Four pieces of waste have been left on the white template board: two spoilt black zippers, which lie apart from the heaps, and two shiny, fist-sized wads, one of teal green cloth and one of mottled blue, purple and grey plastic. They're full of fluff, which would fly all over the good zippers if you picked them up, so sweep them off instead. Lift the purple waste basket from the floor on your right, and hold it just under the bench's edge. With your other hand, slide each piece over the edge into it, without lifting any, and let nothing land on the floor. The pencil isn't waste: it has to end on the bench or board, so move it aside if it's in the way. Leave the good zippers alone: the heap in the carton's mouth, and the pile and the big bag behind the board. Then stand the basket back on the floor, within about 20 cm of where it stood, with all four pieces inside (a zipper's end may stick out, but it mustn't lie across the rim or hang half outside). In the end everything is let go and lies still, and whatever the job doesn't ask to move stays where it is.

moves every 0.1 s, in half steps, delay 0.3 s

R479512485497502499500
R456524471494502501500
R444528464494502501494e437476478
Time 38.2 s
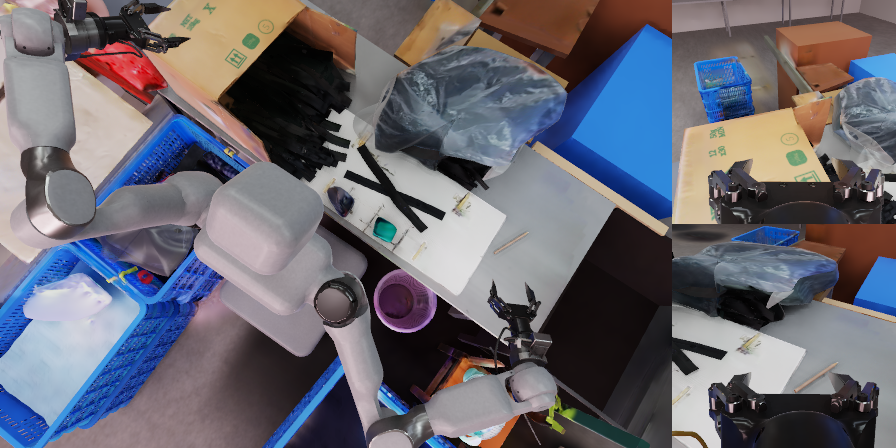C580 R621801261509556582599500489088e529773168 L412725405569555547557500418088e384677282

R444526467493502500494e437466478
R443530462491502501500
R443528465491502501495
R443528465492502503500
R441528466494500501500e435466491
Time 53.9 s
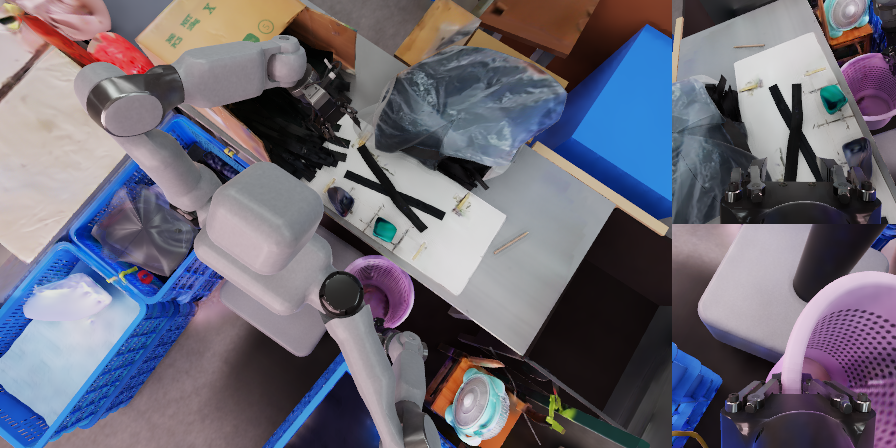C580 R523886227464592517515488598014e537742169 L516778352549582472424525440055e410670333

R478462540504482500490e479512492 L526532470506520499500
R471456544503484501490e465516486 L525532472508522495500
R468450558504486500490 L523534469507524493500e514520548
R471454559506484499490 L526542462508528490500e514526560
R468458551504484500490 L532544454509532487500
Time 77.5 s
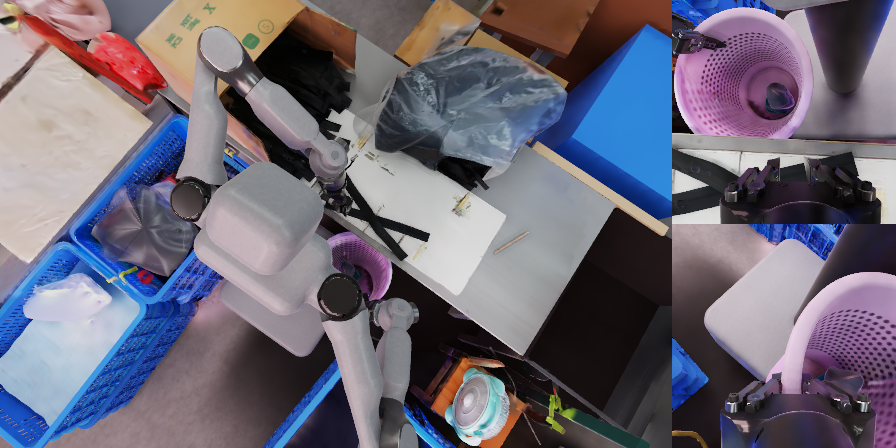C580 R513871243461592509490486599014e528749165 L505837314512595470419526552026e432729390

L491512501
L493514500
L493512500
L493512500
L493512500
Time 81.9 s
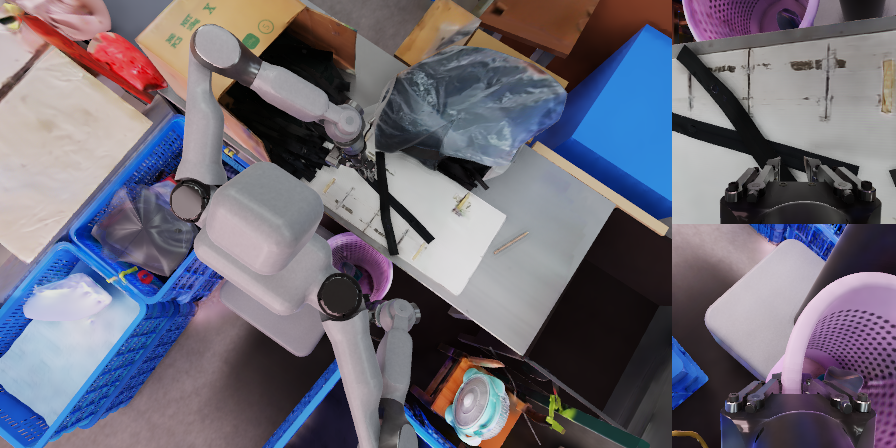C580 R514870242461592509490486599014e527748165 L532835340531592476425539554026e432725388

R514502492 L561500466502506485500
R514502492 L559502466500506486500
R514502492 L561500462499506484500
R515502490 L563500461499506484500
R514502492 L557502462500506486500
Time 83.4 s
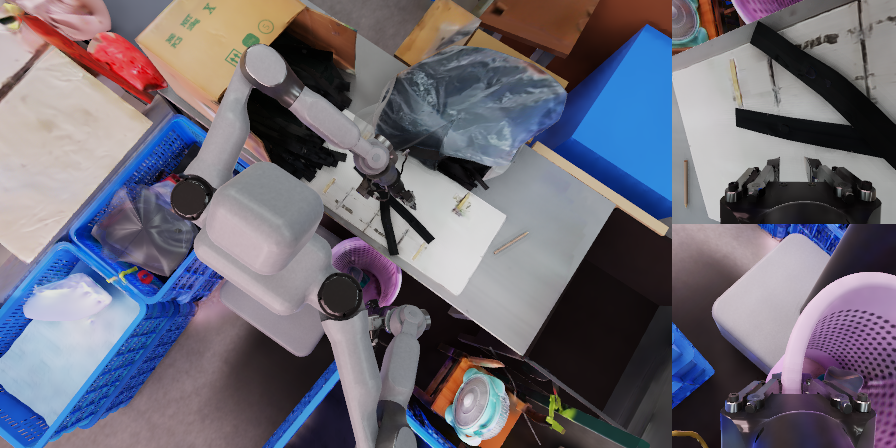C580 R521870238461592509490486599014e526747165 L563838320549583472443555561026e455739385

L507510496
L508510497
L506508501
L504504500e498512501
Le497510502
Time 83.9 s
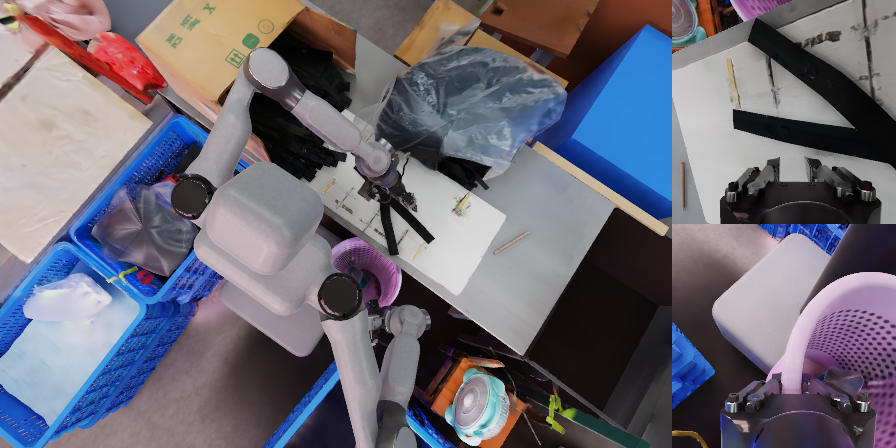C580 R521870238461592509490486599014e526747165 L565840319549583472443555561026e456744385

hold
L502500503
L502502503
hold
hold
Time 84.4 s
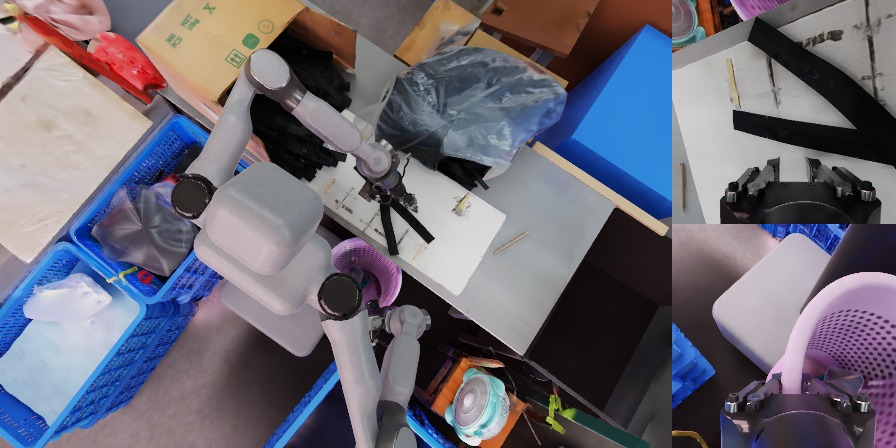C580 R521870238461592509490486599014e526747165 L565841319549582472443555561026e456745385

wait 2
L497506495500502500500
L492510491
L479510473498508501500
L470506455498512501500e495516503
L464502450498512501500e493516504
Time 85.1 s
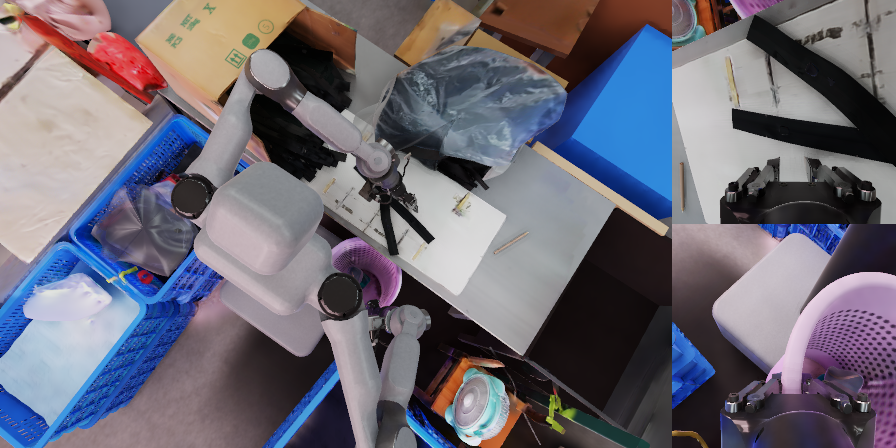C580 R521870238461592509490486599014e526747165 L565841319549582472443555561026e456746385

L462498446497512502500
L459498450497514502500
L459498453498514504500
L473498472498508501500
L475500475498508501500e493514504
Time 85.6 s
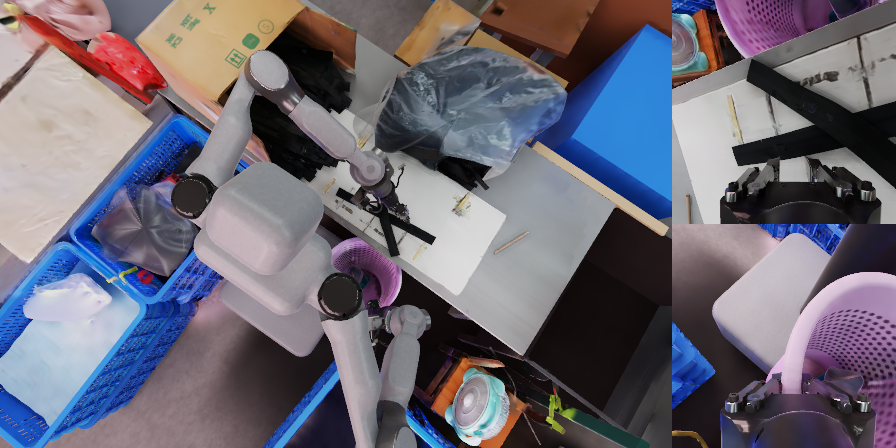C580 R521870238461592509490486599014e526747165 L557842308545582466449555566026e455748386

L472500475499508503500e492518505
L472498470498508501500
L482498478
L485500483498504501500
L484500486
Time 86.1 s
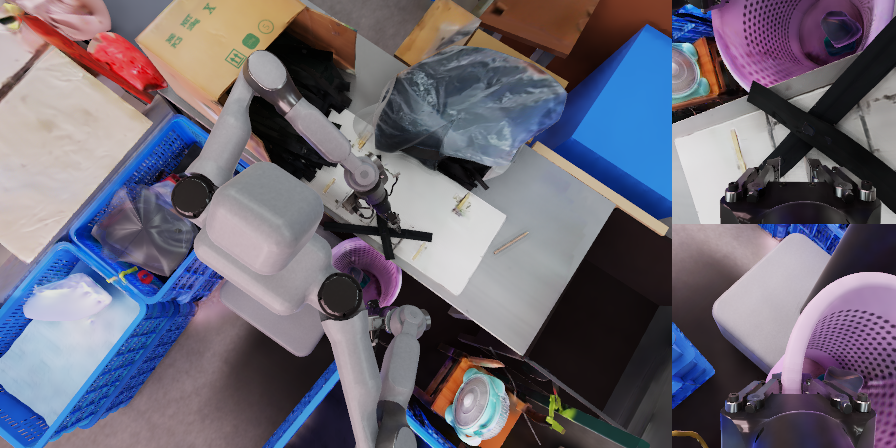C580 R521870238461592509490486599014e526747165 L550842301541583462453555569026e454750387

L484500486498504501500e495514503
L485500488e493518504
L488498489498504501500
L490498488
L489498490500504500500
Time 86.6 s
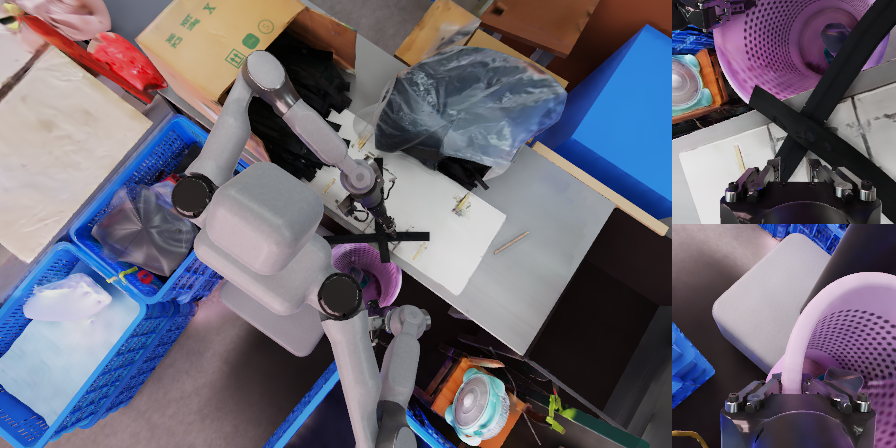C580 R521870238461592509490486599014e526747165 L547842299540583461454555570026e453751387

L489498490
L494500494
hold
hold
hold
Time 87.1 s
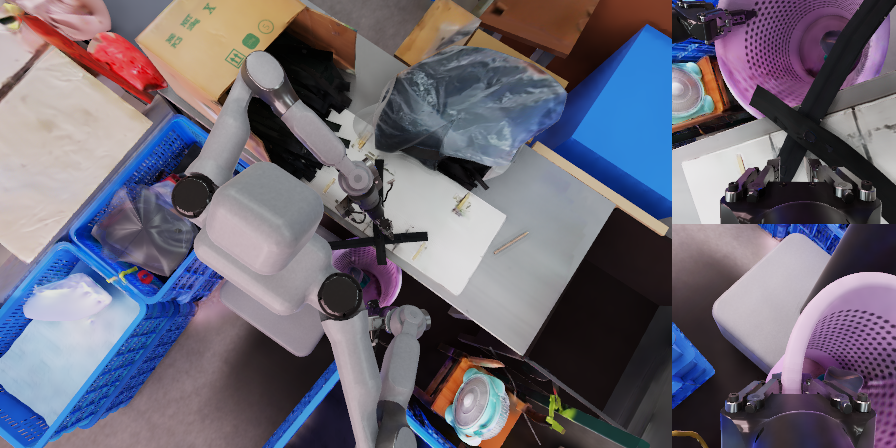C580 R521870238461592509490486599014e526747165 L545842297539583459456556570026e452752387

hold
R490500514
R479500527
R470498538
R470498538
R470498538
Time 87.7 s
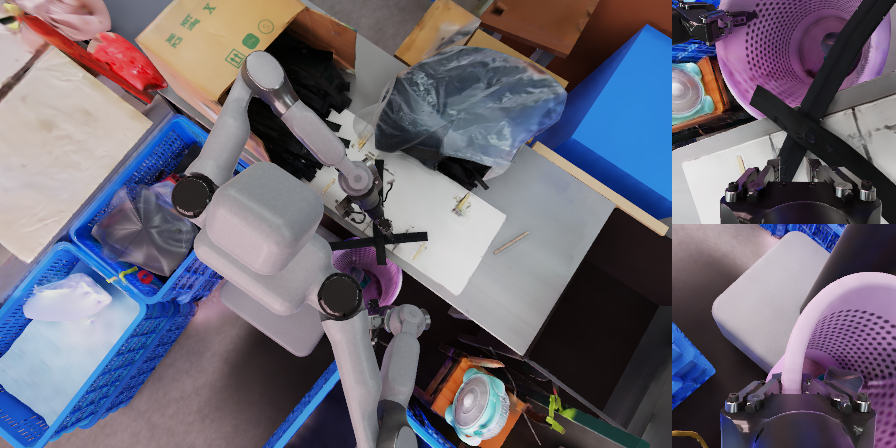C580 R520871240462592509491487599014e528748165 L545842297539583459456556570026e452752387

R468498536
R470496535
R471496532 Le497512502
R479498520 L501478502e494500501
R490498506 L504456502
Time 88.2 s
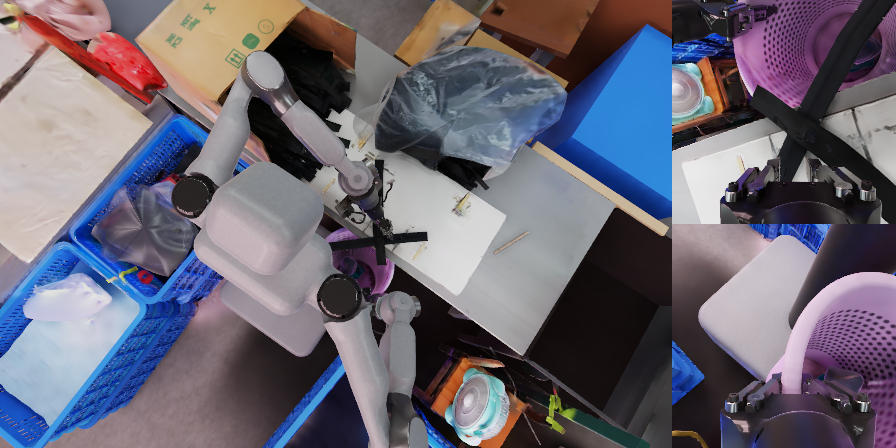C580 R513871249462592509491487599014e535752167 L545842297539583459456555571026e452752387

R497498502 L507458500502506496500
L506470494503512493500
L503484489504522491500
L502492485504528488500
L502498485506530487500
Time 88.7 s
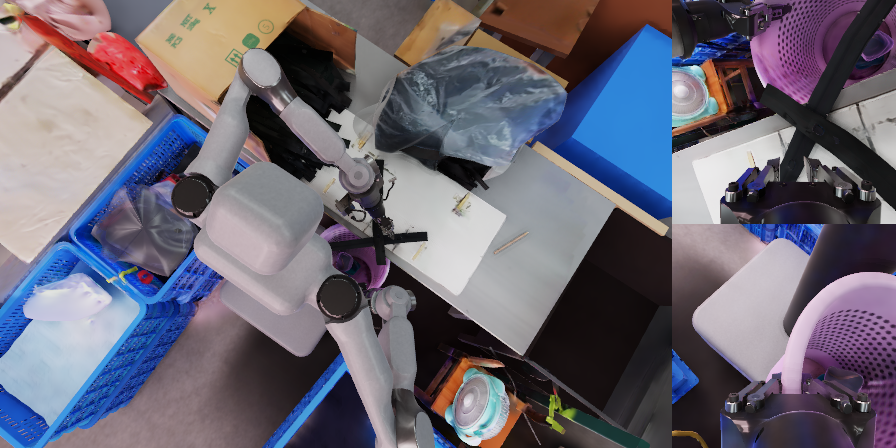C580 R511871251461592509491487599014e538754169 L545836297538583459460555573026e452750388

L501502483507530489500
L503502482507530489500e510514496
L503502482506530487500e510516496
L503502479503528486500
L503502482506530487500
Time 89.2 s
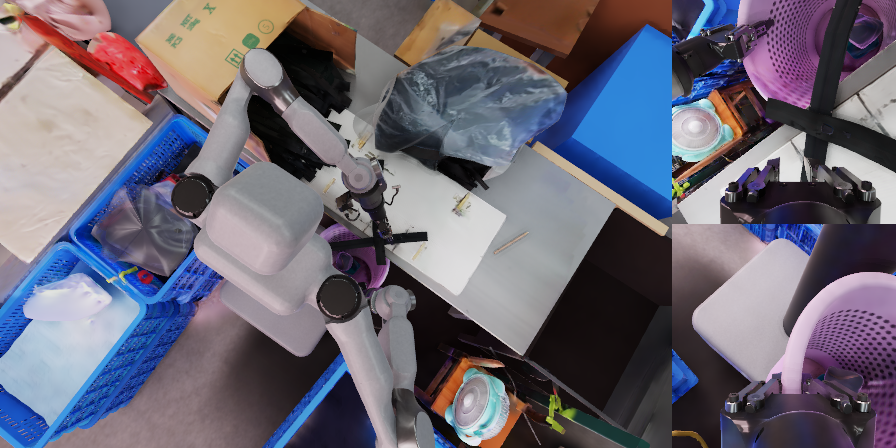C580 R511870252461592509490486599014e538754169 L544835291534581452492554584026e454750387

L502508485505524490500
L504510488503518493500
L504516491501508497500e518490491
L507516496e516488492
L506516501
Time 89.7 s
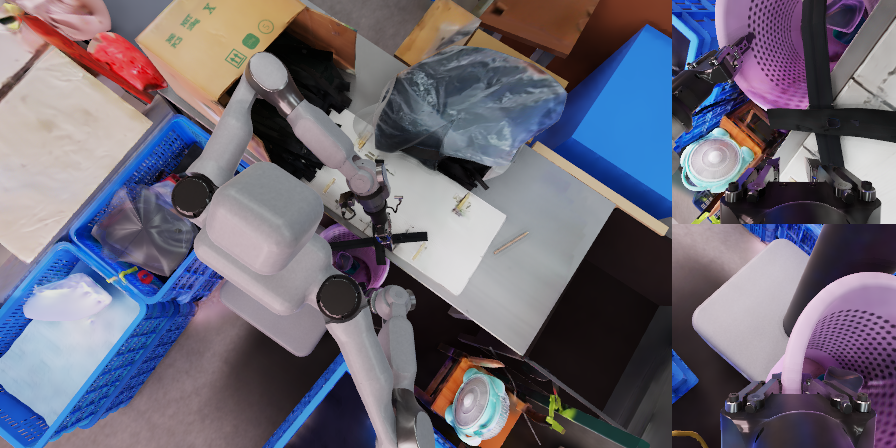C580 R511870252461592509490486599014e538754169 L544836286531579447516551585026e456751386

L507512500
L508512497
L505512497
L505510497
L504506500
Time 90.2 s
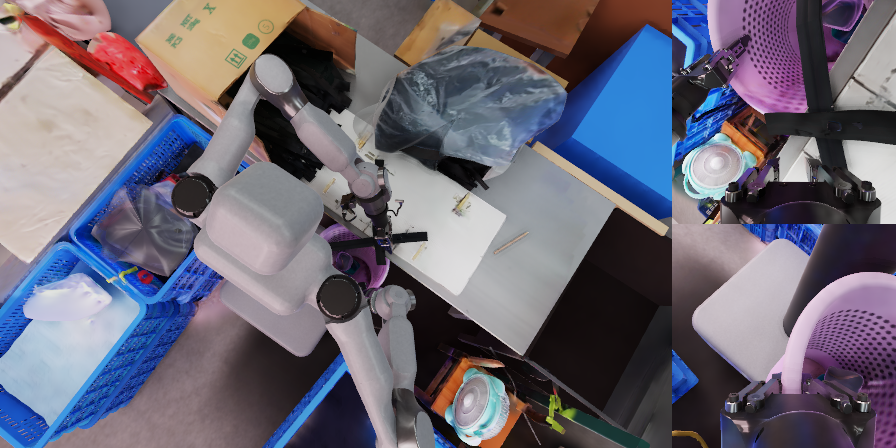C580 R511870252461592509490486599014e538754169 L545839285531579447516550585026e459751384

L506504501
L504502502
hold
hold
hold
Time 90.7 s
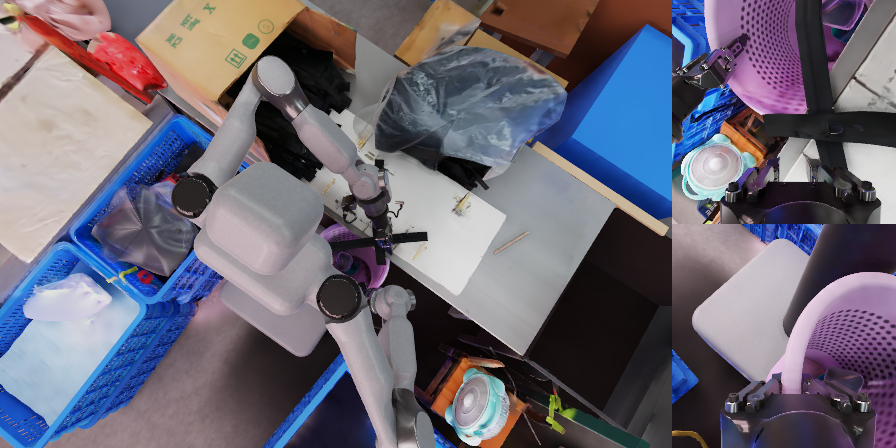C580 R511870252461592509490486599014e538754169 L546841285531579447516551585026e459752384

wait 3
L504508502
L503514505
L507512519500494504500
L513504532501490509500
L515500543503488508500e498476501
L515498547501488506500
L509500549503488508500
L506502551501486509500
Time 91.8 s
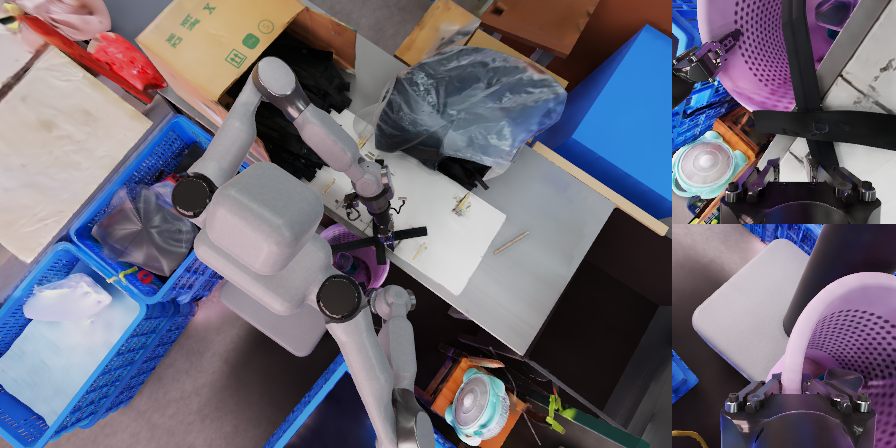C580 R511870252461592509490486599014e538754169 L548842290531581449509551586026e459752384

R503500493 L499502550500486507500
R509500487 L492502552501486506500
R512502485 L483502548503488508500e479472508
R515504483 L477502543501488509500e478470507
R513502483 L472502541501488509500
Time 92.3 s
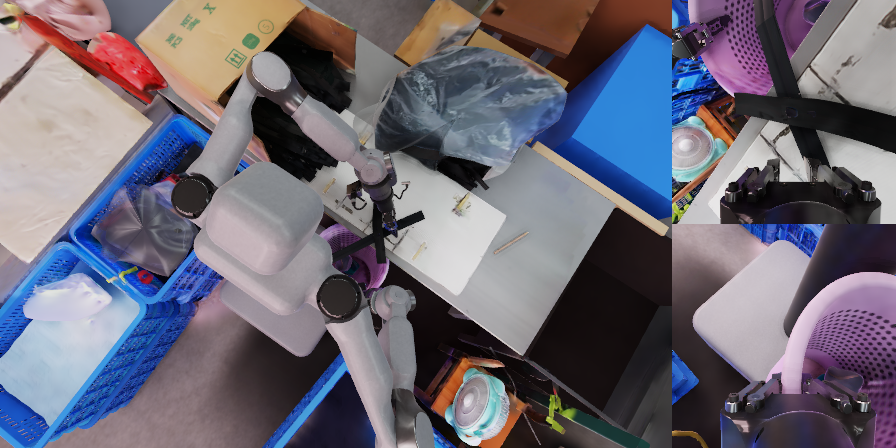C580 R511870251461592509490486599014e537753168 L549842302532583453495550586026e455748386

R515502483 L468502539501488509500
R514502484 L464502532501486509500
R515502483 L461502529501484509500
R510502489 L462502522501486509500
R508502495 L466502517503488508500e479478504
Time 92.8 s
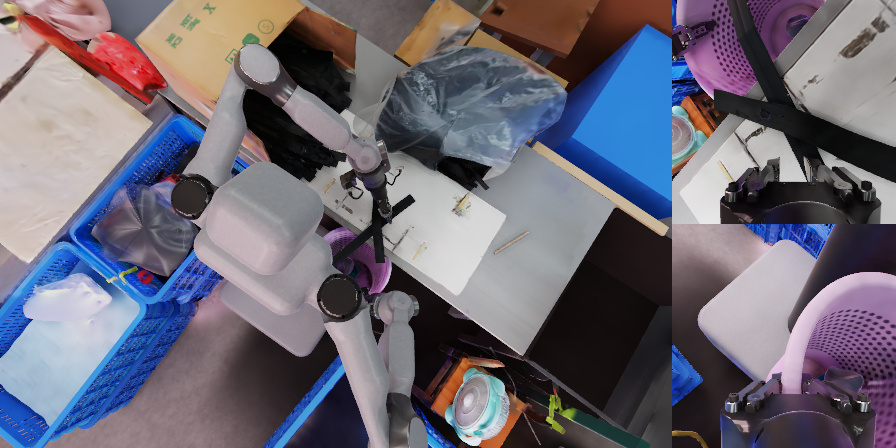C580 R513870247461592509490486599014e533751167 L542842313531585458480549585026e448742388

R505502497 L482488509500494504500e490474499
R503502498 L495478503
R503502498 L503480501
R503502498 L504482500
L504482500
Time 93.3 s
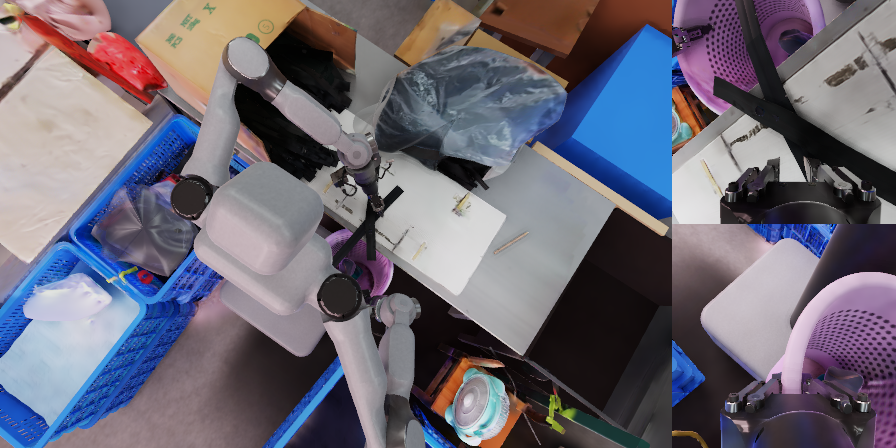C580 R514870246461592509490486599014e532750166 L538841316530587461472548583026e444738389

L506482501
L504484500
L503486498
L503486498
L503486498
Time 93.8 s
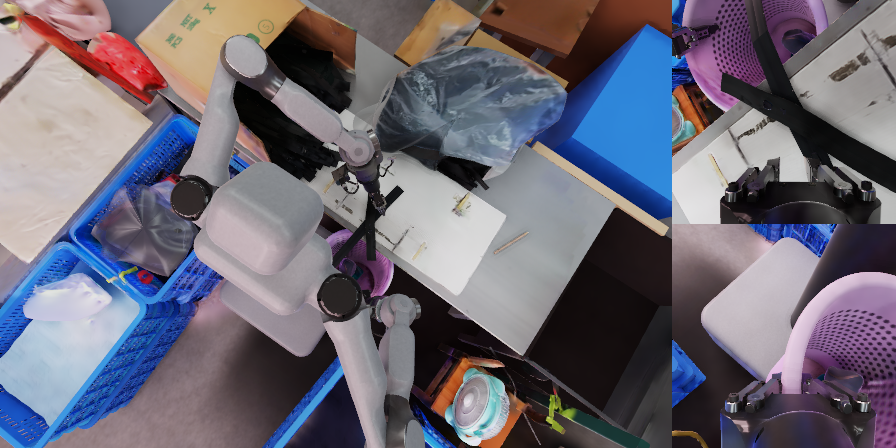C580 R514870245461592509490486599014e532750166 L539837316530587461471548583026e444736389

L504488500
L502492499
L501496497
hold
hold
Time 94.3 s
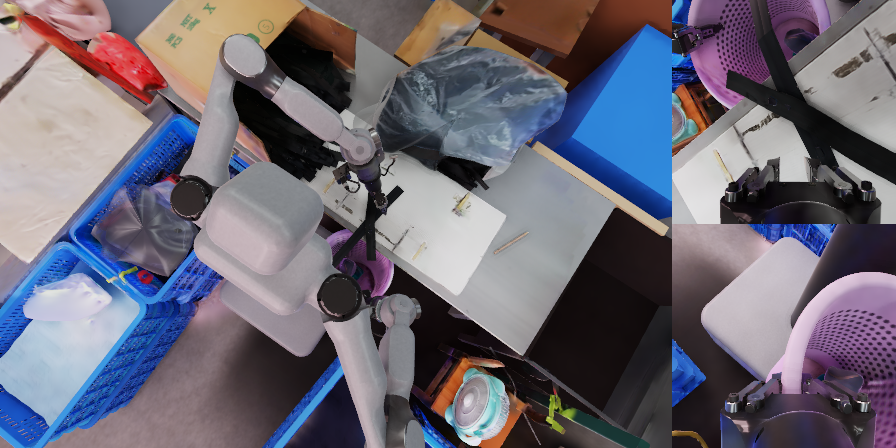C580 R514870245461592509490486599014e532750166 L540835316530587461472548583026e444734388

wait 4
L513500513499490503500
L527500528498480504500
L544500548497470502500
L549500556497466502500
L531502537499478503500
L531502535499478503500
L541502543495470503500
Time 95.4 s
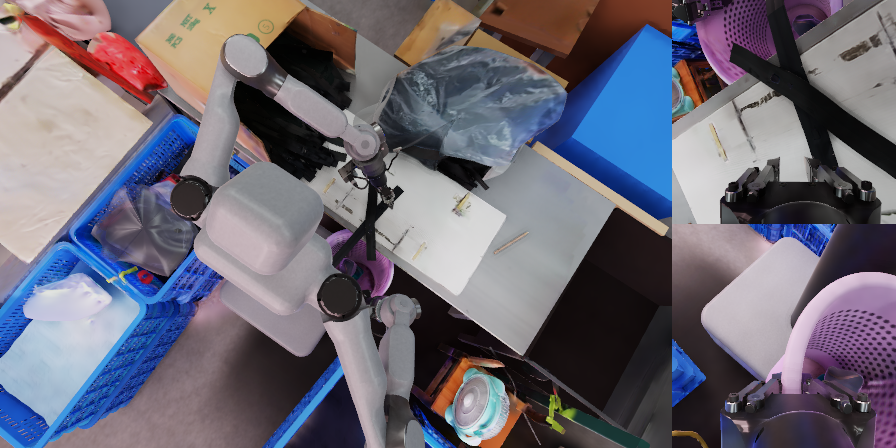C580 R514870245461592509490486599014e532750166 L547834323535587464455549575026e445734388

L532502536497478502500
L529506531498484501500
L530508529498486501500
L529510531498486501500
L523508526498488501500
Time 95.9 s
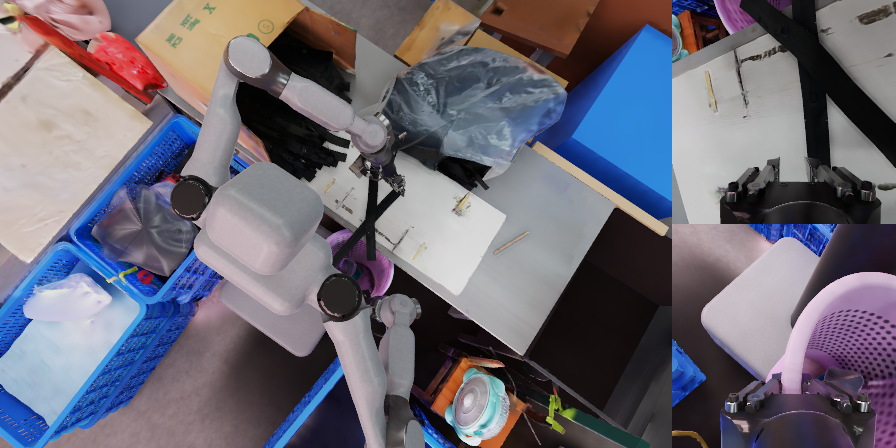C580 R514870245461592509490486599014e532750166 L554834331539587469442549564026e447735388

L516514518500494500500
L510516512
L506518510e502528503
L505516508e500530504
L506512506
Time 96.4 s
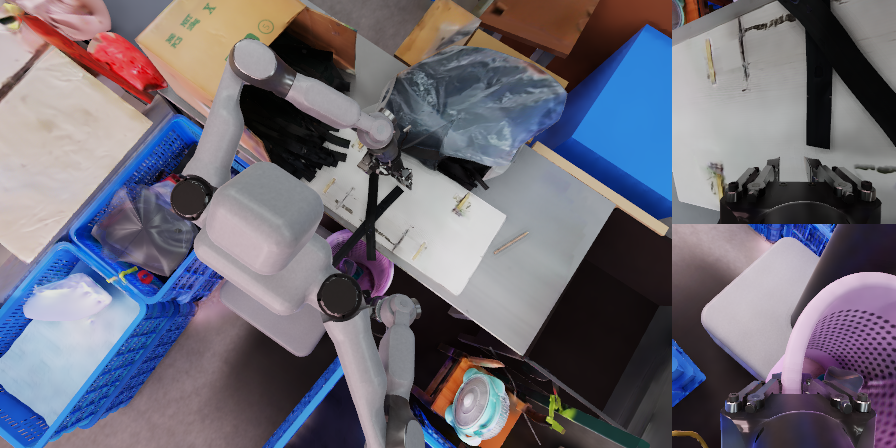C580 R514870245461592509490486599014e532750166 L560837336541587472437549560026e449738387

L505510508
L505512508
L504512507
L500508504
L500506504e498514501
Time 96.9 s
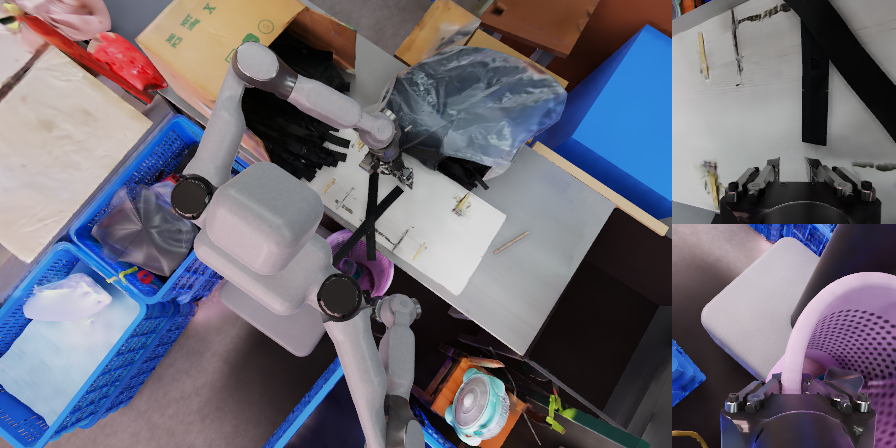C580 R514870245461592509490486599014e532750166 L561839338541587471437549560026e449742388

L499504503e498514501
hold
L500500504
L500502504
hold
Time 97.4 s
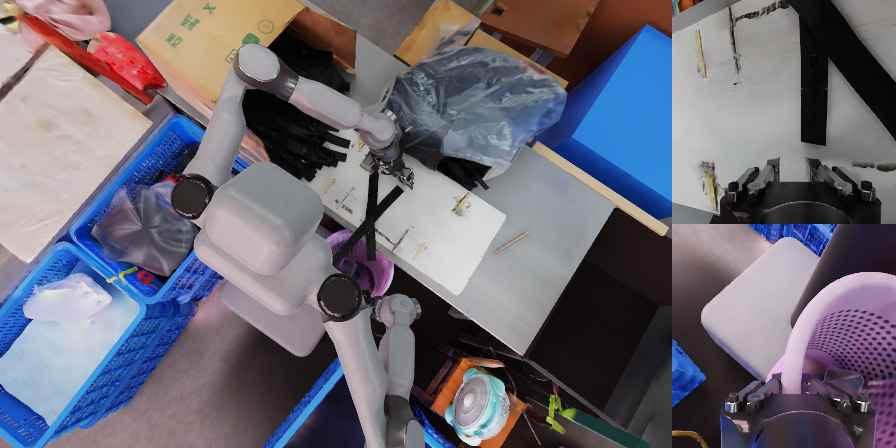C580 R514870245461592509490486599014e532750166 L561840338541587471437549560026e450744388

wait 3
L494508499
L488516496
L477514482
L468506468
L464502461
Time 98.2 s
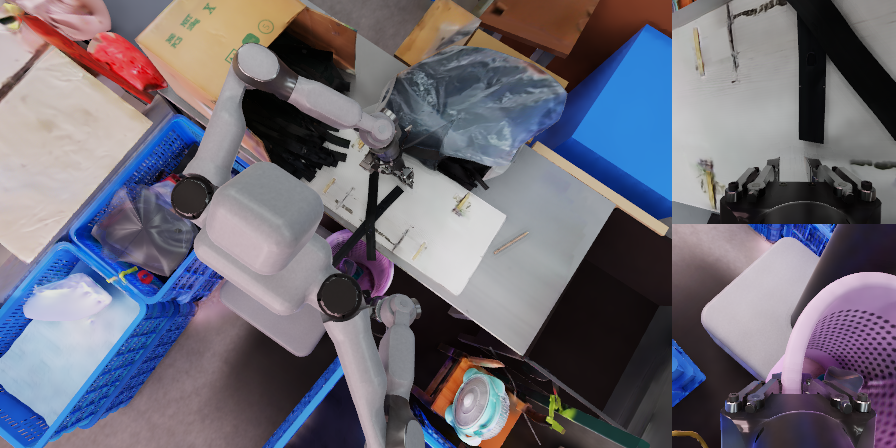C580 R514870245461592509490486599014e532750166 L561842338541587472437549560026e449744388

L461500461
L458500460499504503500
L456500459498508504500
L456500459498506504500
L453502459497506502500
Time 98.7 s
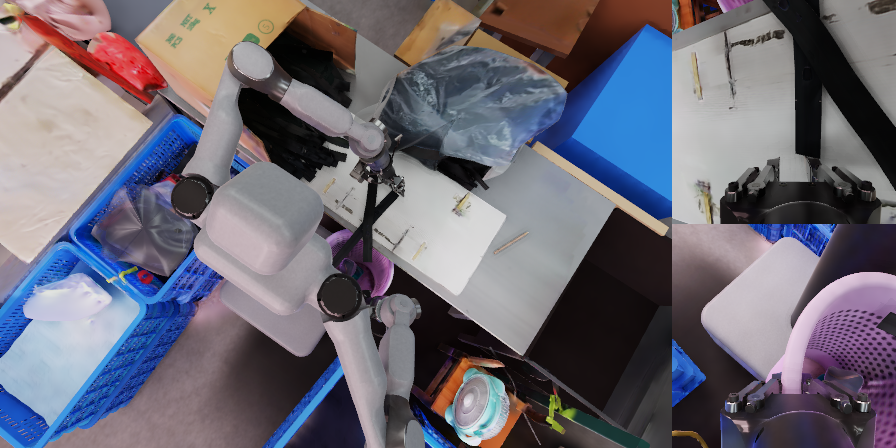C580 R514870245461592509490486599014e532750166 L552842330540587471437549560026e445744390

L454500456497506502500
L456502459498506504500
L457500461498506504500
L461500468497506502500
L476500480
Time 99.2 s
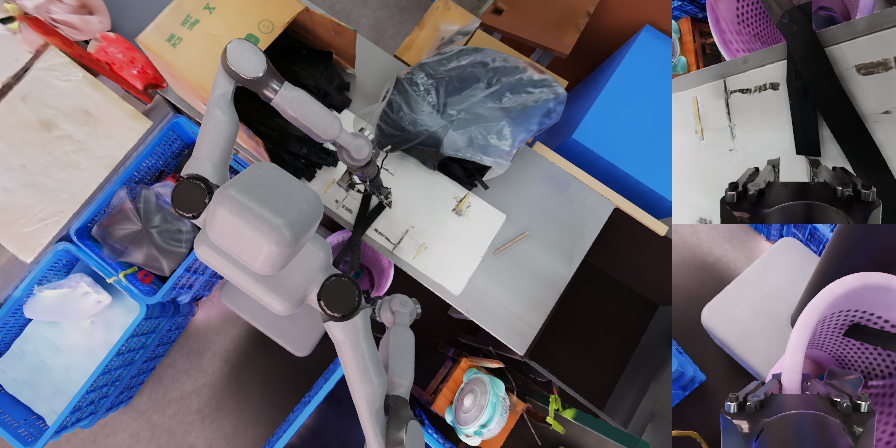C580 R514870245461592509490486599014e532750166 L542842320537587467439549562026e442744390

L493488493
L503476498
L510460501
L514452503
L511466503
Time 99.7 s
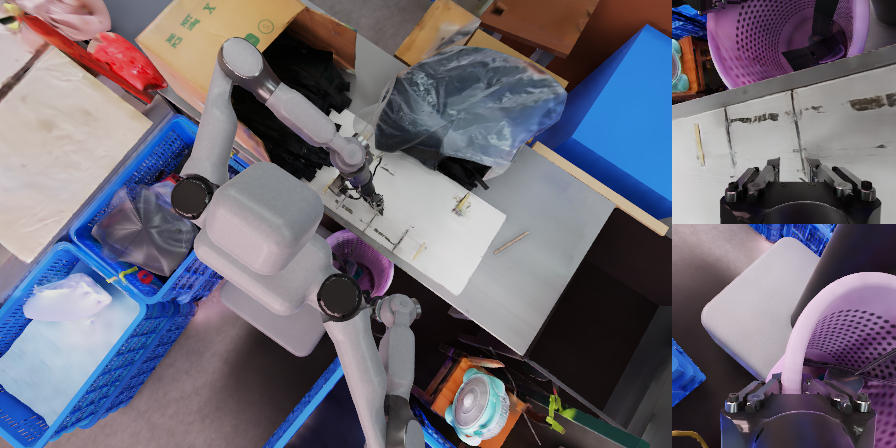C580 R514870245461592509490486599014e532750166 L537840316535587465440550563026e440742391

L507486503
hold
hold
hold
hold
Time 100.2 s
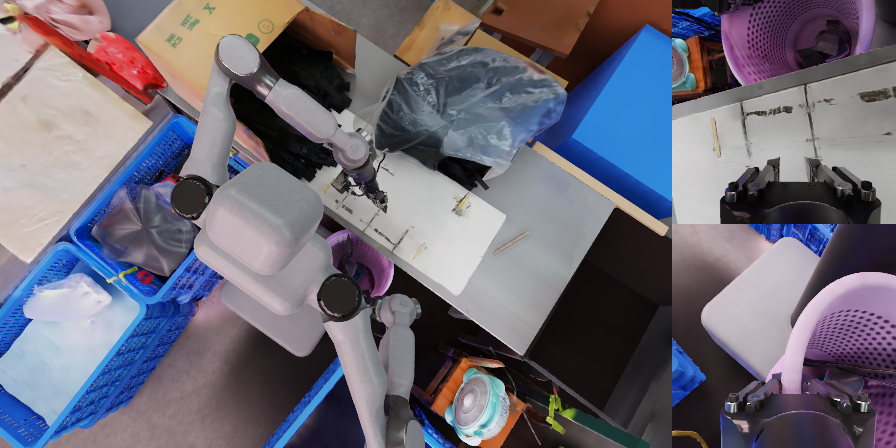C580 R514870245461592509490486599014e532750166 L539835317535587465440550563026e440739390

hold
R515512479500510500490 L492478505501500502500
R528524459500520500490 L482456513504502502500
R539538442499526498490 L477440517
R539540445499528498490 L475438516504504500500
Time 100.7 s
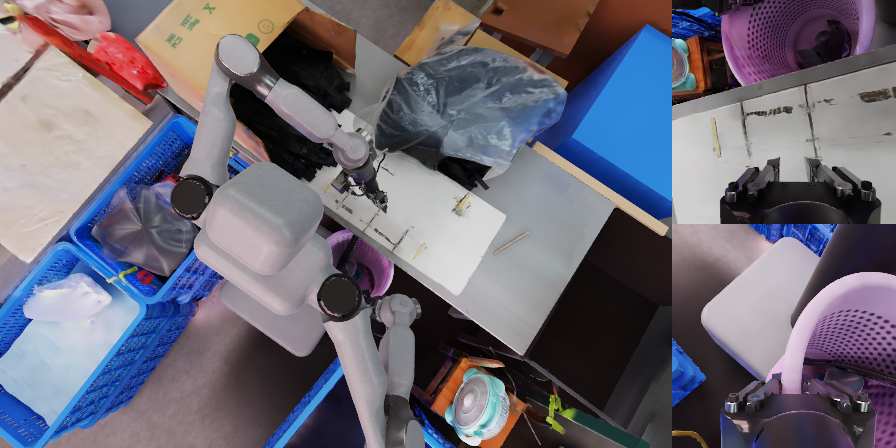C580 R515871245461591511493485599014e529750166 L538833317534587465439549563026e438737390

R536538449497526499490 L475444516506504501500e469448491
R527534460498526501490 L476440515506504501500e469444489
R521530473500530500490 L472438520506504501500
R513524480500524500490 L477448517
R517530478500528500490e490502499 L484458512503502501500
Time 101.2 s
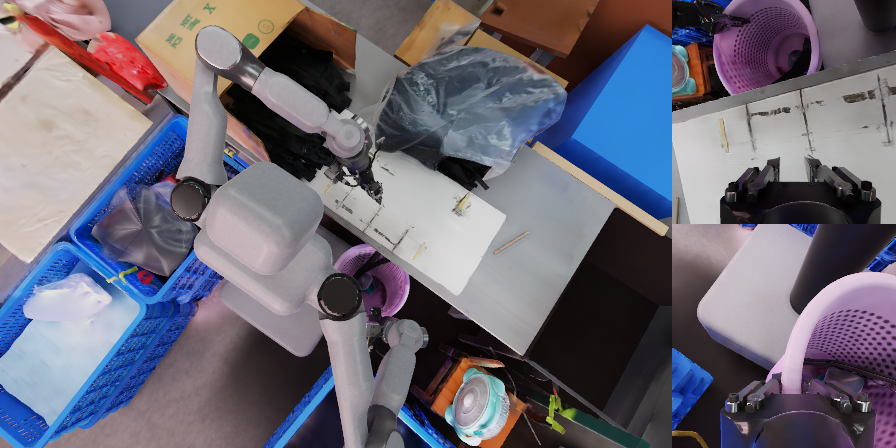C580 R524880233466592519516486598014e518748163 L532818322532589467441546566026e431727389

R523538476501536502490e487508499 L482462509504502502500e478466488
R523546469498538501490 L490474506e486474490
R525548475500538500490 L495492503
R520548487502538499490 L494504499
R520550490500538500490 L496504498
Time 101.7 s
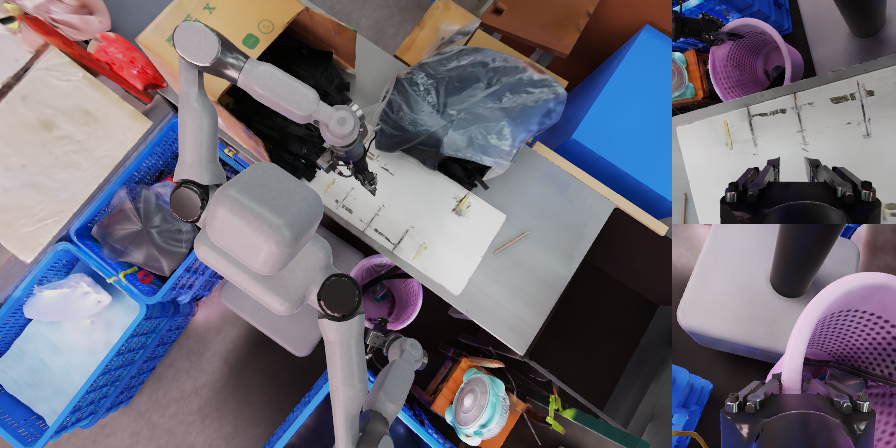C580 R529888227473592529543485589014e512751162 L528807325531590469441544568026e425720387

R516548499500538500490e478538502 L496504498
R518548505502538499490e473540503
R510548512502538499490
R510550515502538499490
R509548522502538499490
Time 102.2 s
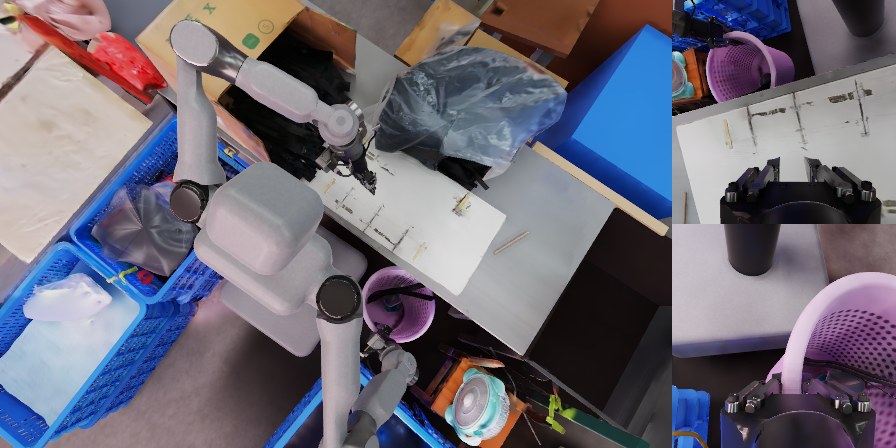C580 R535900226485592537571483569014e504761162 L527808325531590469441543568026e424719387

R510550524502538499490
R510552527502538499490
R510552527502538499490
R510556531503534498490
R511560536502530496490
